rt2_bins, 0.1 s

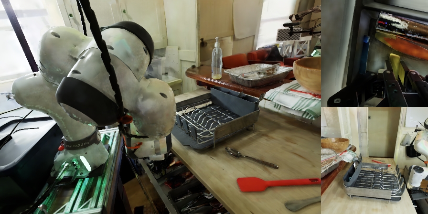R 287 50 -163, -1 -1 -100, 84 55 -2, 14. Camera 293 -541 503, 4 90 -43, 99 -10 -12

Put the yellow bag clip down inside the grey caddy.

0 128 128 133 128 128 139 254
